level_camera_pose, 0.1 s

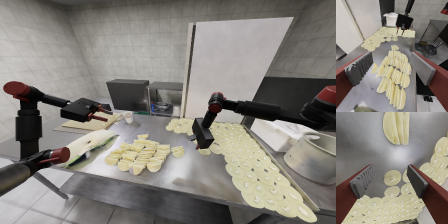R 172 459 407, -7 97 22, -13 -23 96, 53. L -328 276 432, 89 43 11, 12 -1 -99, 60. Base. Camera 583, 0 50 87, 100 0 0
R543615352493597522487477596053 L418569358589543511512499401060 B500500500

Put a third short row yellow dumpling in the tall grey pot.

R528619354492598521467478592054
